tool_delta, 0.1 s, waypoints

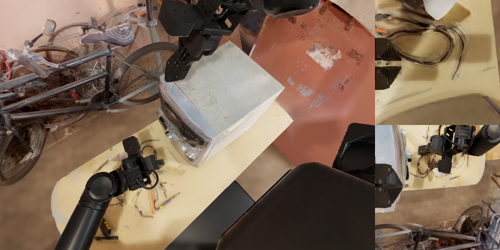R -46 410 335, -49 87 -6, -49 -22 84, 0. L -126 795 176, 14 96 24, 92 -22 33, 9. Camera 816, 0 91 42, 100 0 0

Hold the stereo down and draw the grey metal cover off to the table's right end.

R500500500500500500500 L500499500501499499501
